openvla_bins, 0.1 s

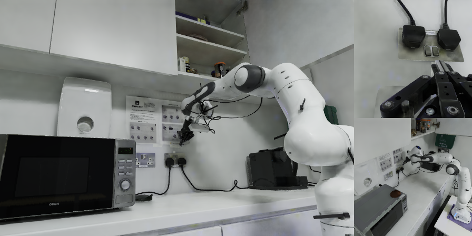R 28 162 1290, -35 89 29, -80 -13 -58, 0. Camera 119, -4 -97 26

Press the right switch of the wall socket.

128 128 128 128 128 128 0
